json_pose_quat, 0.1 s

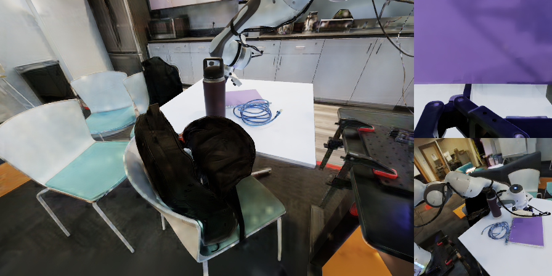R 775 -228 7, 37 20 -91, -47 88 1, 87. Camera 382 537 393, 40 -70 -59, -89 -44 -8
{"arm": {"position": [0.775, -0.228, 0.007], "rotation": [0.206, -0.236, 0.948, 0.055], "gripper": 0.087}}

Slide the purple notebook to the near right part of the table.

{"arm": {"position": [0.737, -0.253, 0.005], "rotation": [0.152, -0.263, 0.952, 0.045]}}
